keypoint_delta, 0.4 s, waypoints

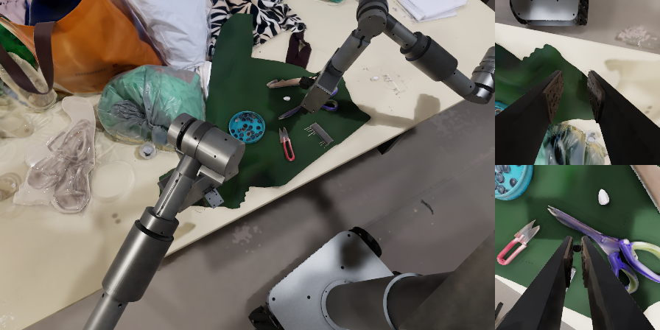R 163 694 496, -26 96 3, 49 11 87, 9. L -91 661 221, 0 100 1, -80 1 -60, 27. Base. Camera 750, 0 91 42, 100 0 0

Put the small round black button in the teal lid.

R372496457473489521458484513 L500500500496500497503500502 B500500502
